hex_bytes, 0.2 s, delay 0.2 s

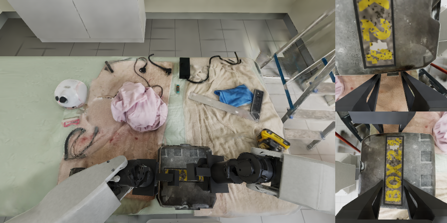R 106 578 58, -48 88 0, -1 -1 100, 45. L -43 615 53, 25 97 2, -6 3 -100, 47. Camera 678, 1 89 46, 100 -1 0

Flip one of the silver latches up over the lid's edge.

7FF8068017F980080D7DD7778108867FC9B1805E70
